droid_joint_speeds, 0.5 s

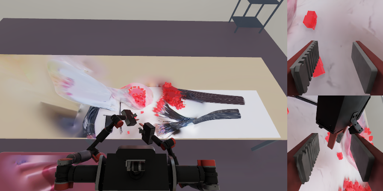R joints 102 -98 -113 -108 13 61 -75, 392 -12 151, 69 55 -47, 62 -14 77, 33. L joints -111 -100 131 -86 -16 67 21, 518 21 57, 37 -57 -73, -89 -45 -10, 34. Camera -121 -21 1331, 57 -1 -82, 0 -100 2

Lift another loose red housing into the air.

[0.00, 0.00, 0.00, 0.00, 0.00, 0.00, 0.00, 0.52, -0.28, -0.26, -0.09, 0.82, 0.04, -0.53, 0.04, 0.53]
